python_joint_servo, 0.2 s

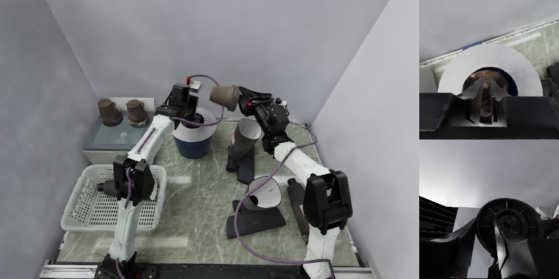R joints 17 119 94 37 -8 101, 580 -63 372, 88 42 21, 12 24 -96, 31. L joints -16 134 133 -31 0 1, 614 133 218, 82 -24 -53, -28 -96 -1, 13. Camera -60 33 867, 63 2 -78, 6 -100 2
right.servo_j([0.304, 2.077, 1.641, 0.648, -0.133, 1.764])
right.gripper.move(0.031)
left.servo_j([-0.272, 2.339, 2.330, -0.546, 0.000, 0.014])
left.gripper.move(0.013)

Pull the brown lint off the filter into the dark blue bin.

right.servo_j([0.306, 2.078, 1.647, 0.648, -0.140, 1.761])
right.gripper.move(0.000)
left.servo_j([-0.271, 2.375, 2.321, -0.589, 0.005, 0.006])
